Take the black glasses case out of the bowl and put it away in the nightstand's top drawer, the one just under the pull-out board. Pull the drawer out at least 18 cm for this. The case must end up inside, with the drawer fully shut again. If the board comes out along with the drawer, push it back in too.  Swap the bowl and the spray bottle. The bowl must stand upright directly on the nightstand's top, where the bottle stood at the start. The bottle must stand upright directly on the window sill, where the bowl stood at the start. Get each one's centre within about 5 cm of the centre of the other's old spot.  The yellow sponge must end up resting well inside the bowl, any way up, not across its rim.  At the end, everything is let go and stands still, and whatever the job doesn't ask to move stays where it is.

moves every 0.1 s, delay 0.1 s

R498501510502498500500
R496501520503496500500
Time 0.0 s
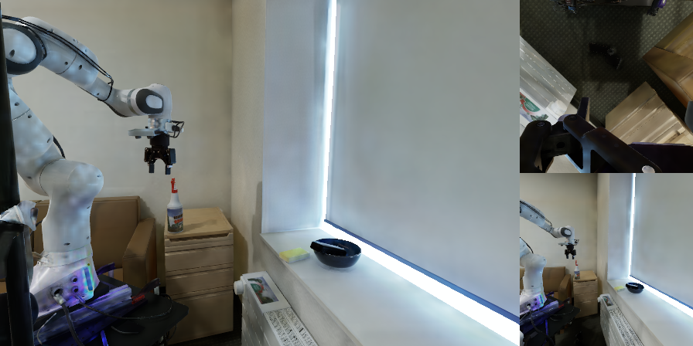C507 R399537510498600495411500546089e349453406

R493502539506492499500
R490503554508489499500
R487504571510485500500
R485505583511482500500
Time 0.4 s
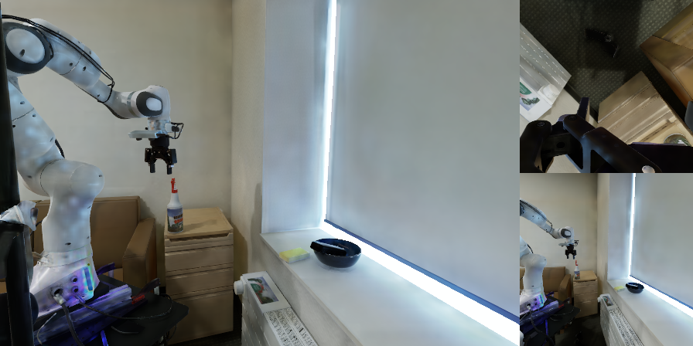C507 R397538522500600503408499538089e352451411

R485505591512481500500
R485506595512480500500
R485506596512480500500
R486506597512480499500
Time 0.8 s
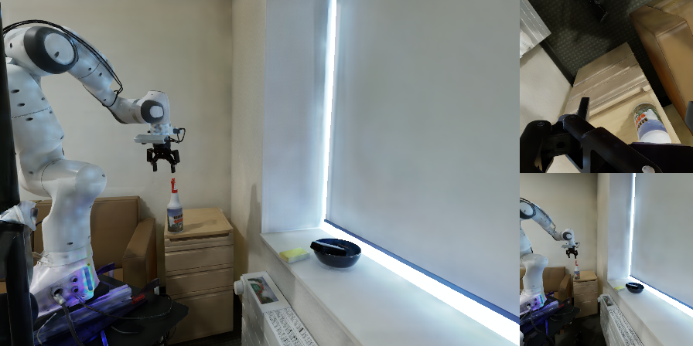C507 R392539545500599515403497522089e357448423

R486506598512480499500
R486506598512480499500
R486506597512480499500
R486506595513480499500
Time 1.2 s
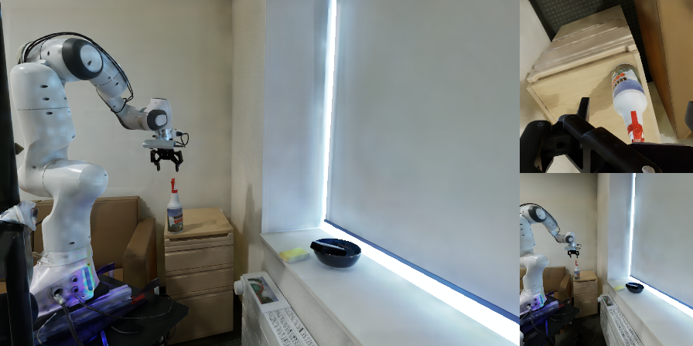C507 R386541575498596529400497500089e362448443

R488505585511483499500
R490505574510485499500
R493502558508488500500
R495500545506491500500
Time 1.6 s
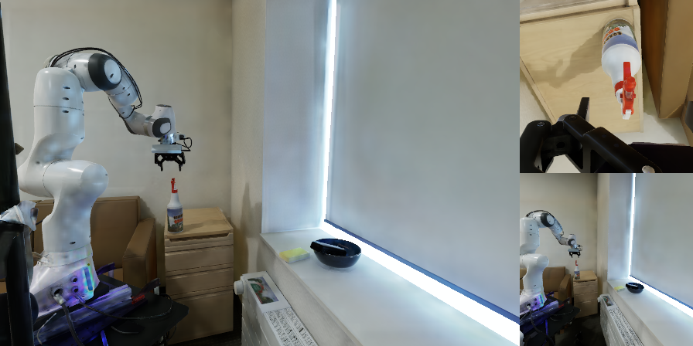C507 R383543594494593537401499486089e365451457

R498498529504494500500
R499497518503496500500
R499497511502497501500
R499497507502498501500
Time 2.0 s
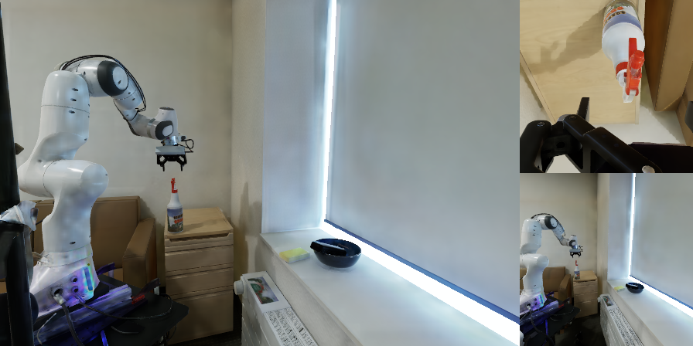C507 R382544602492591540402500481089e366453464

R499497505
R499498505
R499498504
R500499503
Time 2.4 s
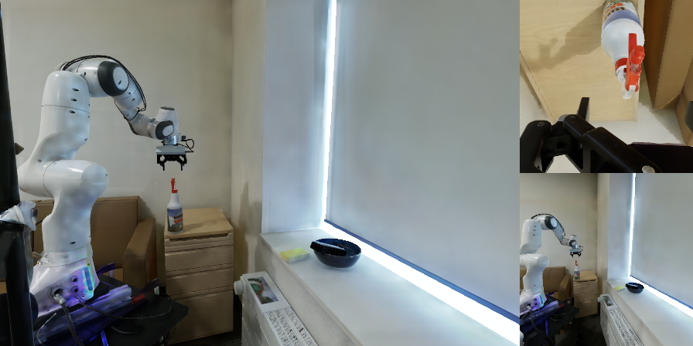C507 R382543603491591541402500480089e366454464

hold
hold
hold
hold
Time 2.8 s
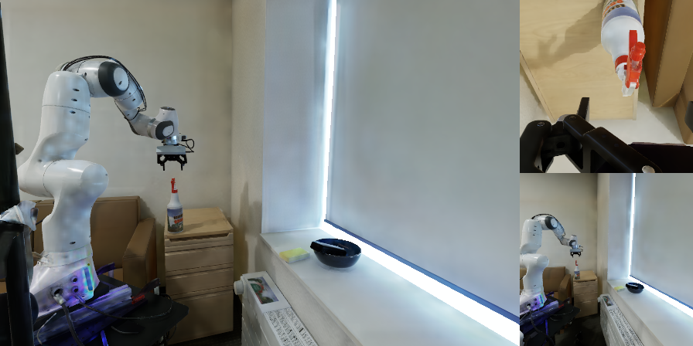C507 R382543604491591541402500479089e366454465

hold
R498506507500501500475
R495513515500502500475
R493528524500503500478
R493542531499504500488
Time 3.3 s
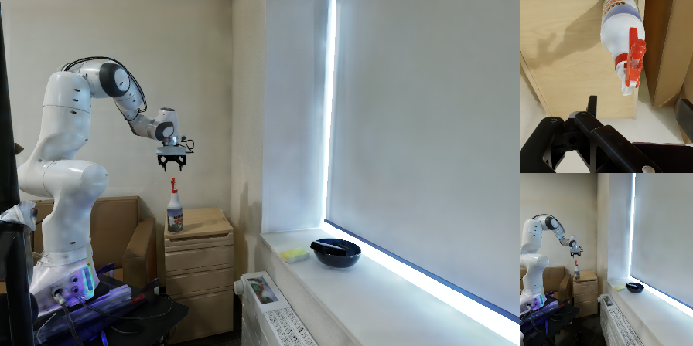C507 R381545605491590542402500479072e366455467

R494547530499504499500
R495547528499503499500
R497535522
R499524516
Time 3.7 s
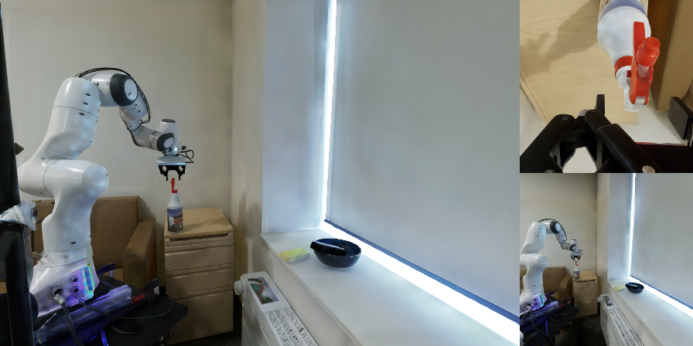C507 R379560614491591541402499480064e368460477

R500512511500502499460
R500504507500502499460
R500500503499502499460
R499499501499502499460
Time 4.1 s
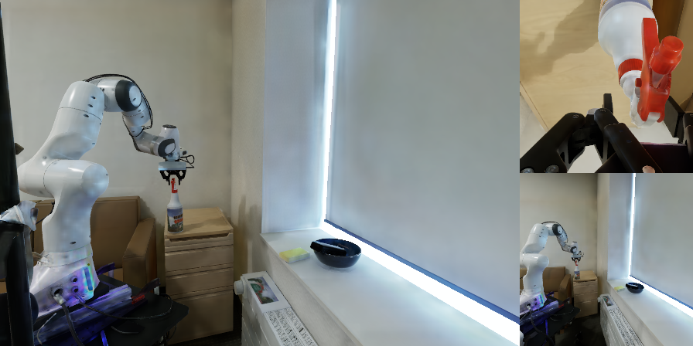C507 R379563616491590542402499480042e368463481

R499499500499502499460
R499500499499502499468
R499500499499502499477
R499500499499502499484
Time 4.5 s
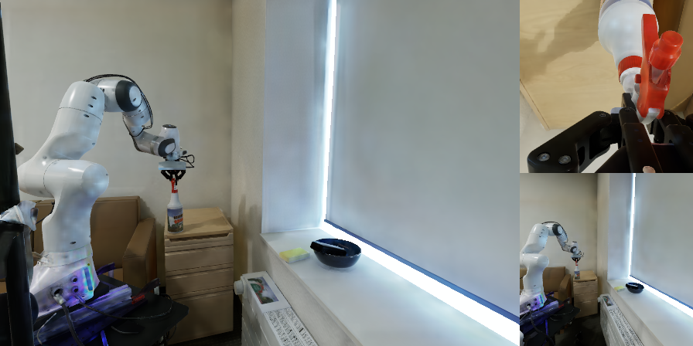C507 R379563617491590542402499481016e368463481

R500491499499501499484
R500483499499501499484
R501477499
R501472497
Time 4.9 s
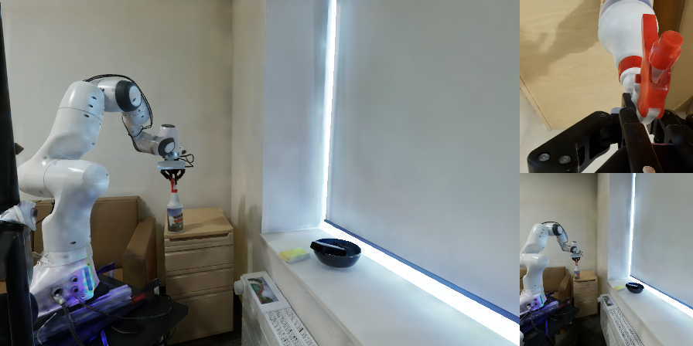C507 R379562617492590542402500482016e368463481

R502476495
R502482493
R502487493
R502491493
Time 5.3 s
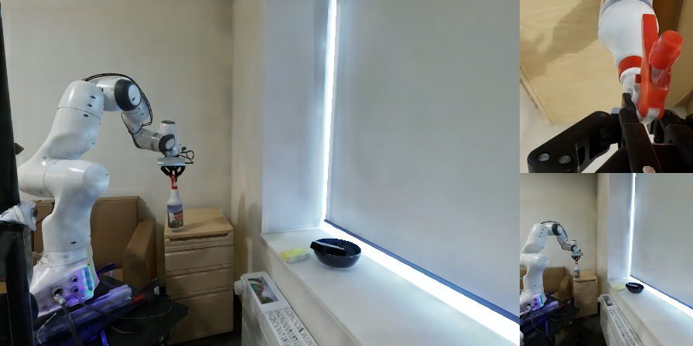C507 R379558618493590542402500483016e368463480

R501492493
R501491493
R501491494
R500493495
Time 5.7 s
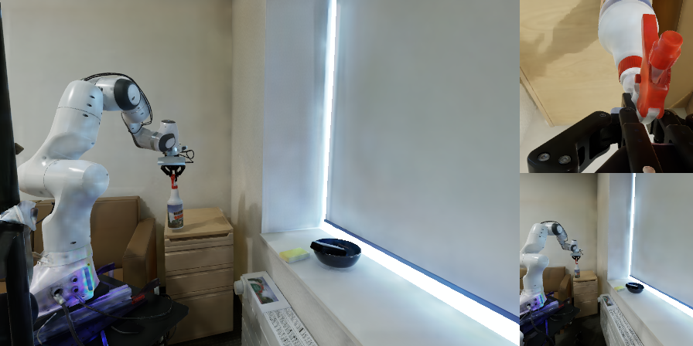C507 R379557617493591541402500483016e368462480

R500496496
R500500497
R500503498
R500504498
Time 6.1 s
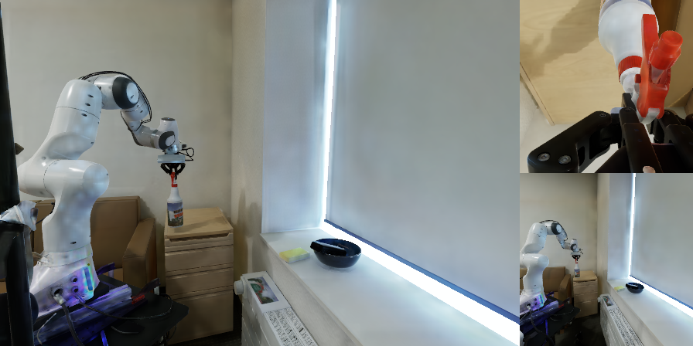C507 R379555617493591541402500482016e367461478

R500503499
hold
hold
hold
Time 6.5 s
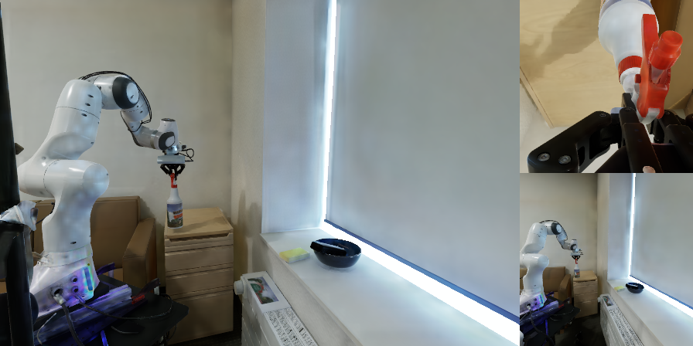C507 R379556616493591541402500482016e367461478

hold
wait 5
R508500504501501500490
R517500507500502500490
R532500514500505500490
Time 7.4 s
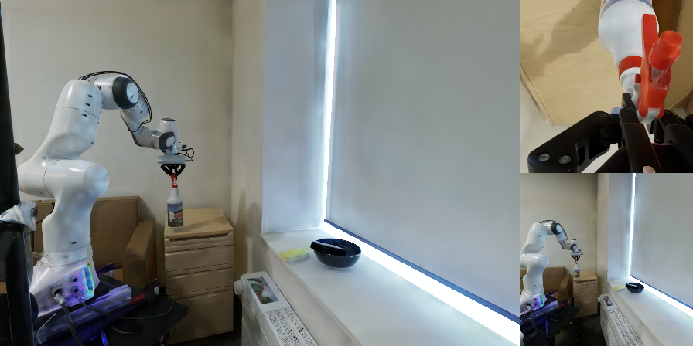C507 R380555616493591541401500483016e368462479

R545501521500507500490
R560502531500510501490
R571505537499511501490
R577507541498512501490
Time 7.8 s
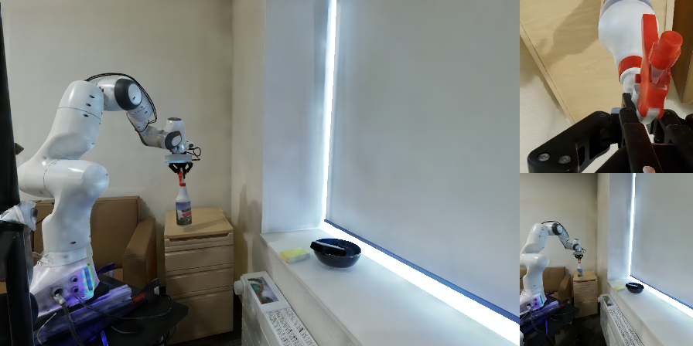C507 R393554620497590543400501491016e370464481

R579508544498513502490
R572508543498512502490
R565508542499510502490
R550511536499508501490
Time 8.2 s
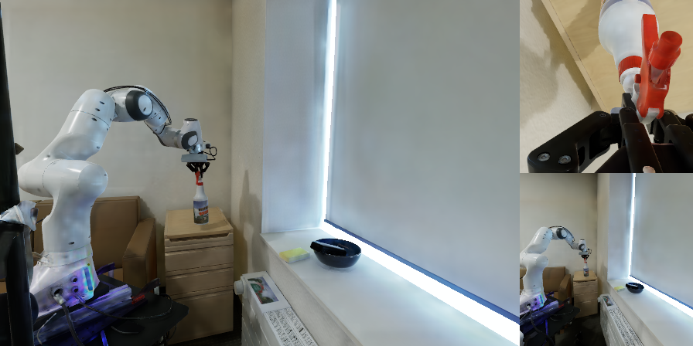C507 R418554629503590543400501505016e377474491

R539514531499506501490
R523521523498504501490
R512525516498502502490
R506525511
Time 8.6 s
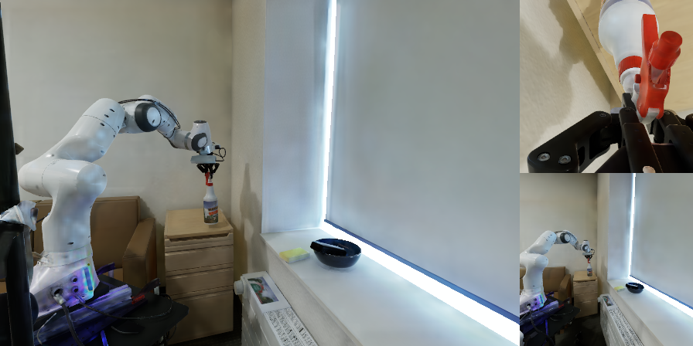C507 R427556635506590543401501511016e381482496

R504523508
R503516506
R503511505
R503508505500500501540
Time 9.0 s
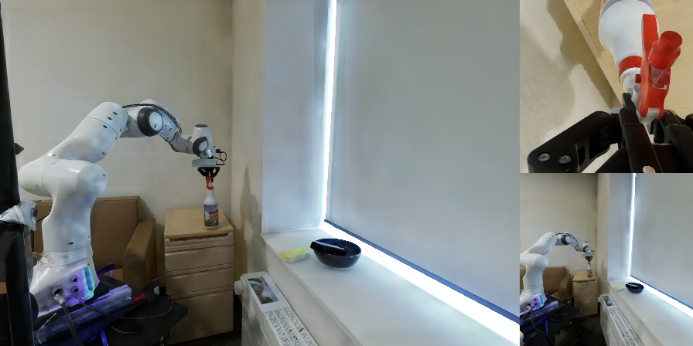C507 R428561636506591542401501511016e382485499

R503508505500500501540
R503508505500500501540
R503509504500500501539
R503511503499500502530
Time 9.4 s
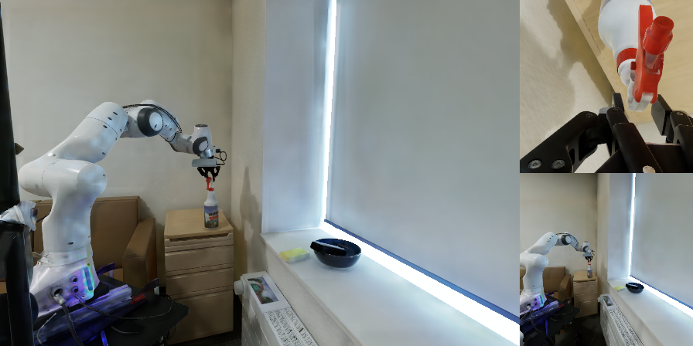C507 R428560636506590542401501511043e382485499

R502511503499500502521
R502511503499500502512
R500508503
R499505502
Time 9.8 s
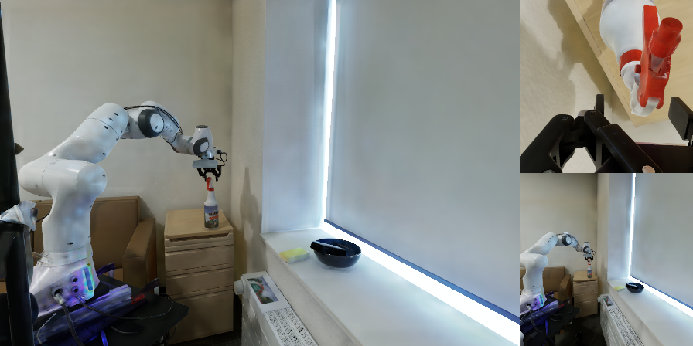C507 R429562637506591542401501511065e382487499

hold
R498499499
R498498498
R499498498
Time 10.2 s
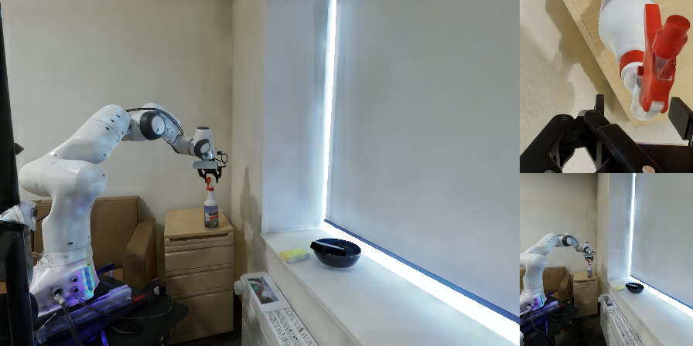C507 R429563638505591542401500511065e383488500

R499499498
R499500498
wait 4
R499491494
R498482490
R497468481
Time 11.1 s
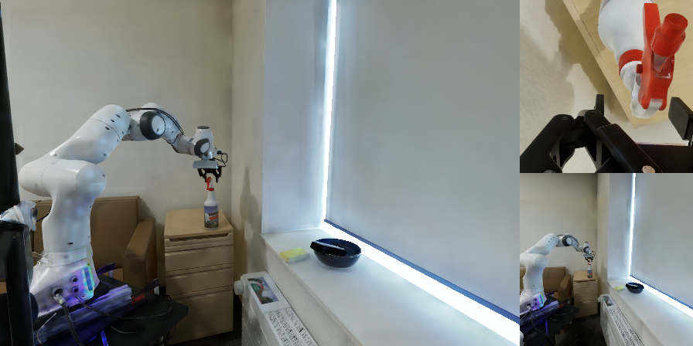C507 R429562638505591542401500511065e383486499

R496456471500500501500
R496458454502502505500
R495465441503503509500
R494481423506505515525
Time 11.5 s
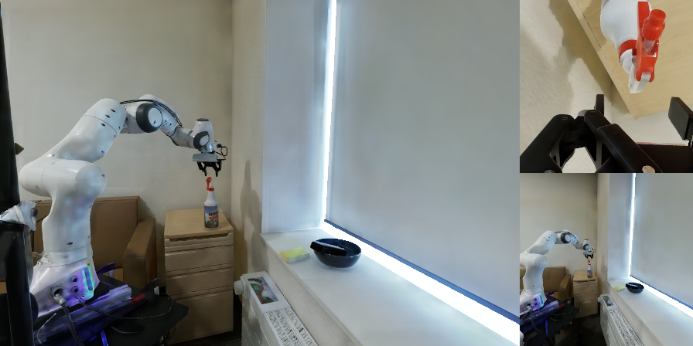C507 R429552632503590543401497513065e383479494

R494494411509506519525
R494510407512507521522
R494520407512508521512
R492538416513510522500
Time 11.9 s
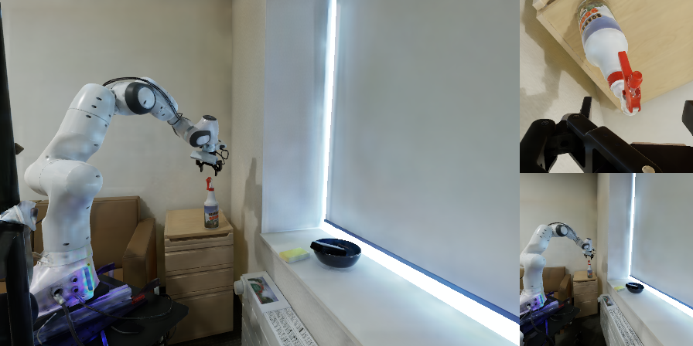C507 R428549612485584552405473518088e384465479

R490552427514511523500
R490568443514512523500
R492578455513512522500
R493584469512512521500
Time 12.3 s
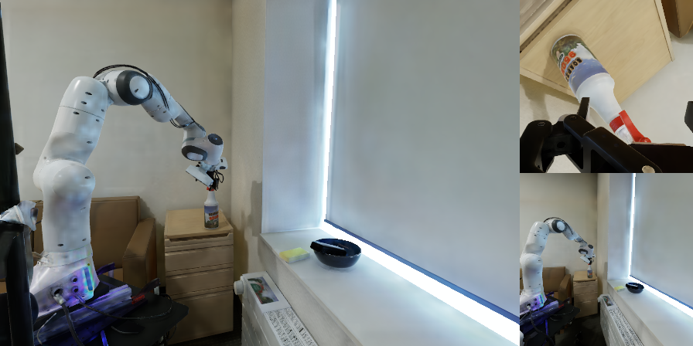C507 R424564593469569566420444521089e386460469

R493586481512511522500
R495588490512510522500
R497589495513510522500
R499591498513510522500
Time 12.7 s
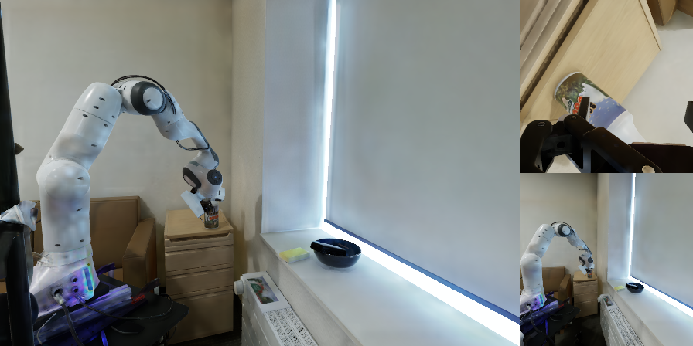C507 R419592585461549577442421521089e400471474

R501592501513511522500
R501594505513511523500
R501595509514512523500
R499593518514512523500
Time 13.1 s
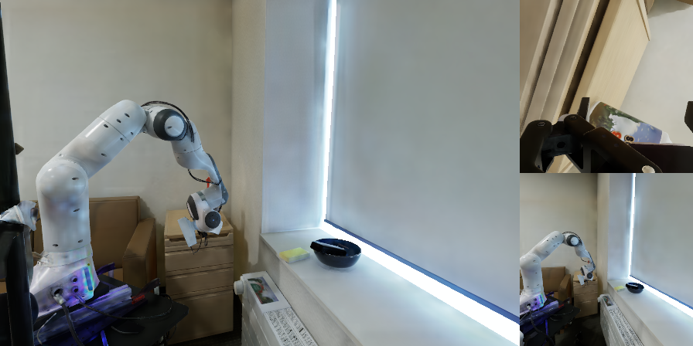C507 R416614583458531585464408516089e414489480

R496591526514513524500
R495577535512512521500
R495565540510510518500
R498547536507508513500
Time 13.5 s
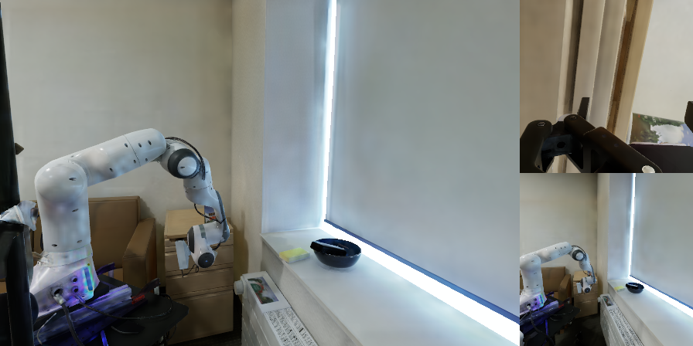C507 R412636589462509592489401505089e424518484

R501534530504506510500
R504524519501503506500
R504517510499502503500
R504514504
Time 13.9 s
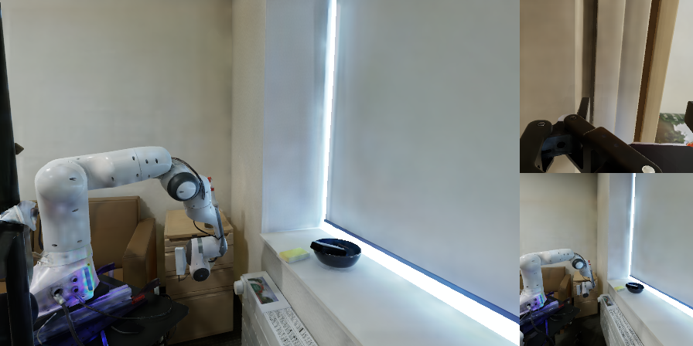C507 R410643597467499594499400498089e423535485

R502513501
R501513499
R499514498497500501500
R499514497
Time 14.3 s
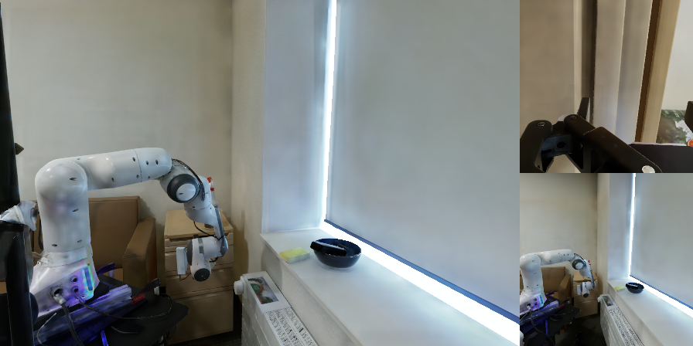C507 R412643599468498595500400498089e423536485

R499511498
R500507499
R501503500
hold
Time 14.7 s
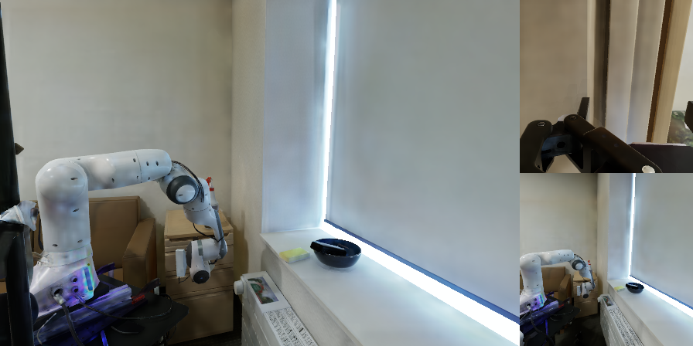C507 R411646598468499595500400500089e422538486

hold
hold
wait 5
R496498506
R494497512
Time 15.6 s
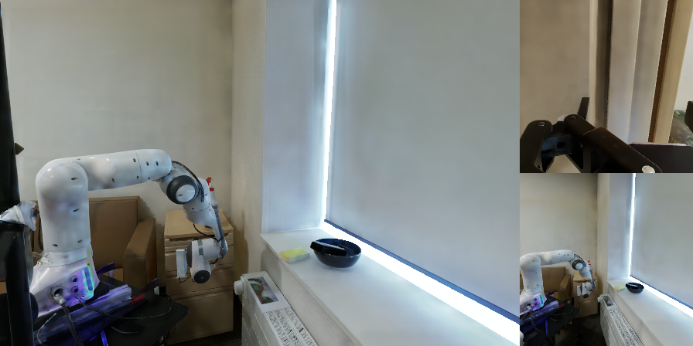C507 R411646598468500595500400500089e422538486

R492497517
R492496521
R493497520
R496498517
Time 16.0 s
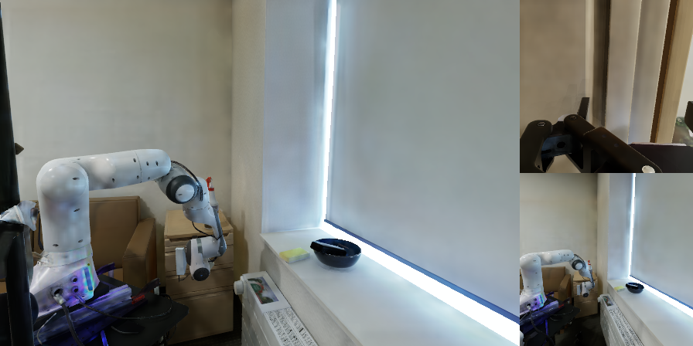C507 R409645603467501594500400501089e420538488

R498498514
R499499513
R500498511e493501506
R500497511e493500506
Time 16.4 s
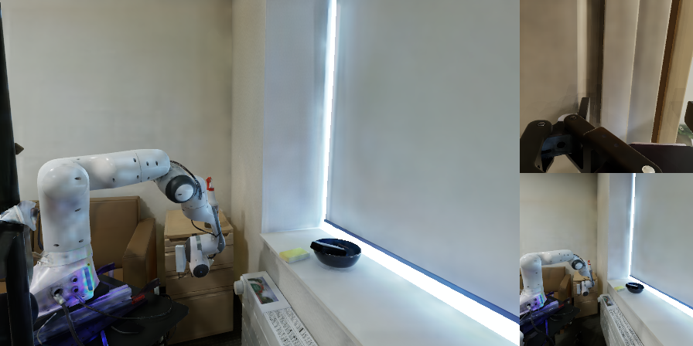C507 R407645606467501594499400501089e418538490

R499497510
R499496508
R500497506
R502498504
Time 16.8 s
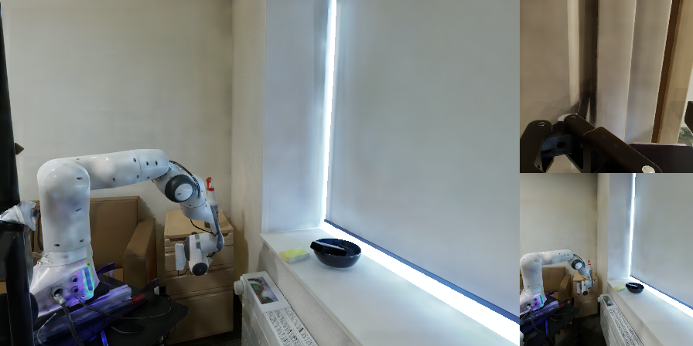C507 R406644609467500595500400500089e417538492

R502498503
R502499503
R502495503
R501491502
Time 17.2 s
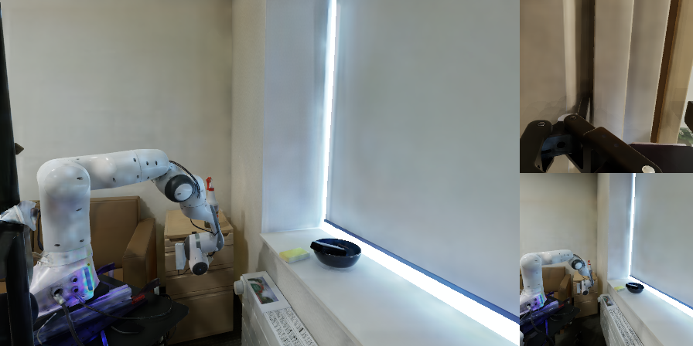C507 R407643610467500595500400500089e416537492

R501488502
R501485502e498483503
R500486502e498484503
R499487501
R498489501
R498489500
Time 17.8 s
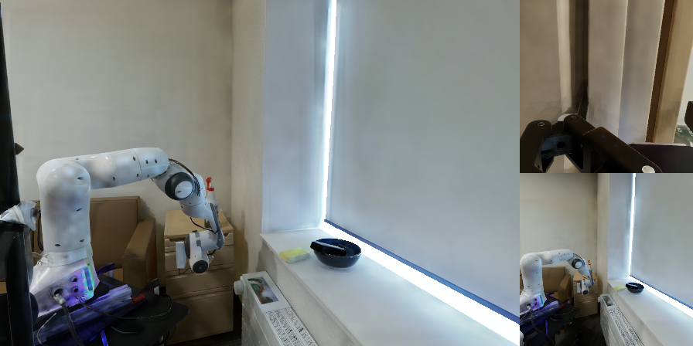C507 R407642610468501595500400501089e416536493

R498489500
R498489500
R498489500
R498489500
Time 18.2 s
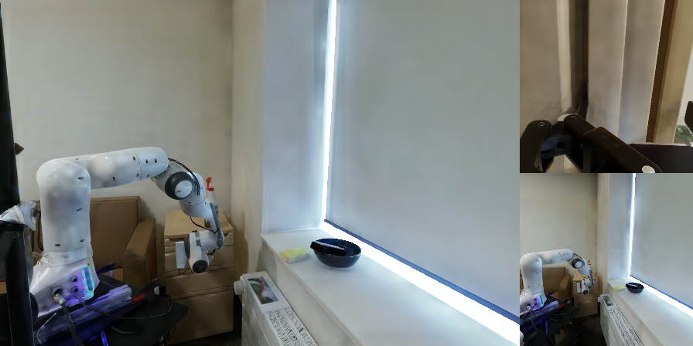C507 R407642610468502595499400502089e416536493

R498489500
R498489500
R498489500
R497489501
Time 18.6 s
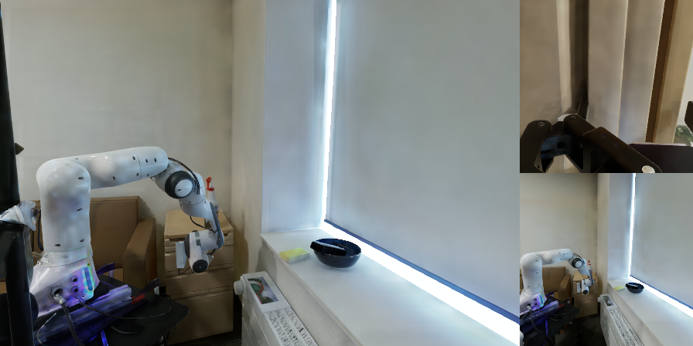C507 R407642610468502595499400502089e416535493

R497489502
R499489496
R501489490
R504489480
